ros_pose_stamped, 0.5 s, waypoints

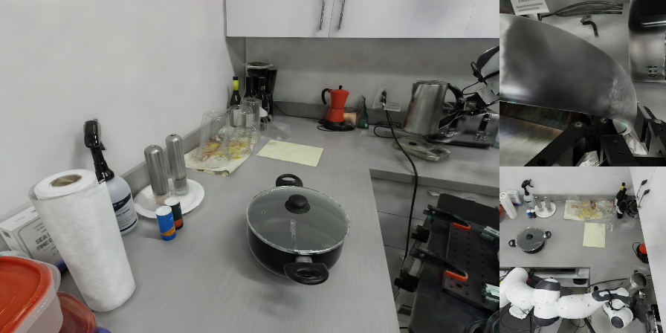R 222 -794 183, 56 -43 -71, -81 -46 -36, 26. Camera 255 647 491, 56 -68 -47, -77 -64 1
pose: {position: {x: 0.2220, y: -0.7935, z: 0.1830}, orientation: {x: 0.766, y: -0.519, z: 0.379, w: 0.024}}
gripper: {position: 0.0255}

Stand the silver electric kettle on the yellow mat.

pose: {position: {x: 0.2254, y: -0.7976, z: 0.2054}, orientation: {x: 0.756, y: -0.526, z: 0.389, w: 0.020}}
gripper: {position: 0.0000}
